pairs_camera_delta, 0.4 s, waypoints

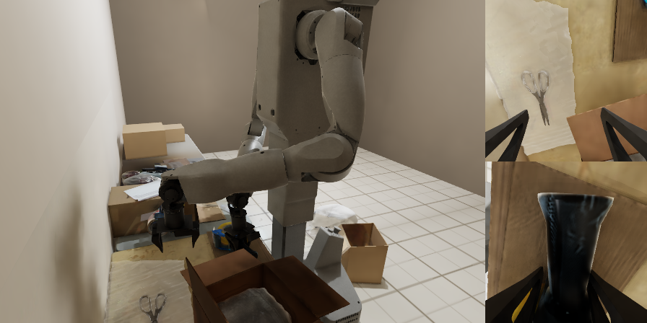R -5 339 1138, 8 97 24, -81 20 -54, 55. L -200 261 899, -1 90 43, 98 -8 18, 90. Base. Camera 745, 0 -94 -34

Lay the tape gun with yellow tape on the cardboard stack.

R: position x=+0 y=+1 z=+0 grip=-34 | L: position x=+0 y=+0 z=+0 rotation rx=+0.0 ry=+0.0 rz=-0.1 grip=-1 | base forward=+0 left=+0 turn_left=+0.0
